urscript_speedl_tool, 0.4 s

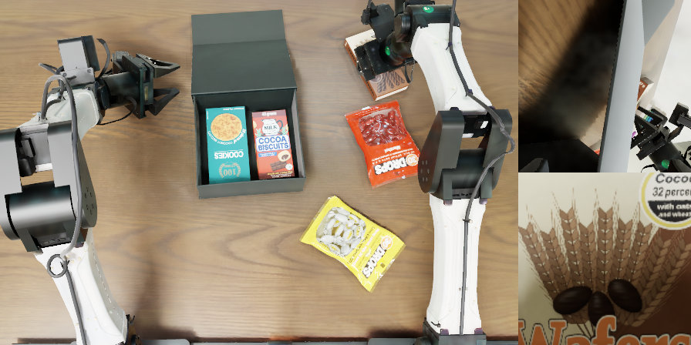R 259 887 548, -12 95 29, 93 1 37, 73. L -151 828 473, 76 46 47, 13 -81 58, 48. Camera 903, 1 95 33, 100 -2 0

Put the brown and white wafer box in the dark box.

speedl(in_tool([0.011, -0.006, -0.025, 0.00, -0.01, -0.01]), a=5) # right
rq_move(163) # right
speedl(in_tool([0.000, 0.000, 0.000, 0.00, 0.00, 0.00]), a=5) # left
rq_move(114) # left
